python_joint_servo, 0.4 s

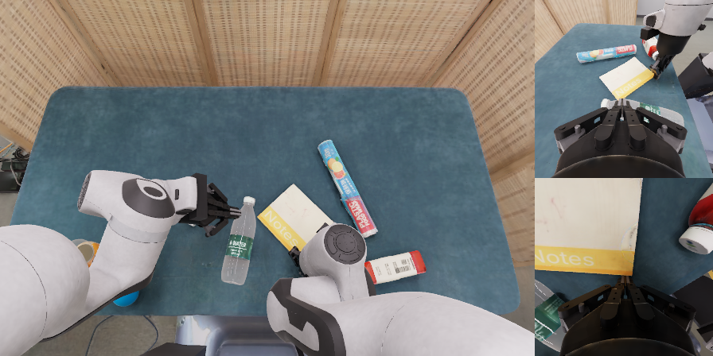R joints -6 7 28 -163 12 167 4, 316 -109 23, -7 8 -99, -63 -78 -2, 1. L joints 2 3 -9 -148 -76 137 93, 432 81 124, 11 -69 -71, -99 -16 0, 1. Camera 251 -15 857, 35 2 -93, 8 -100 0
right.servo_j([-0.102, 0.123, 0.487, -2.845, 0.217, 2.917, 0.067])
right.gripper.move(0.001)
left.servo_j([0.028, 0.052, -0.159, -2.588, -1.334, 2.384, 1.629])
left.gripper.move(0.001)

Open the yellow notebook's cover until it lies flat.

right.servo_j([-0.126, 0.138, 0.431, -2.798, 0.132, 2.859, 0.016])
right.gripper.move(0.000)
left.gripper.move(0.000)
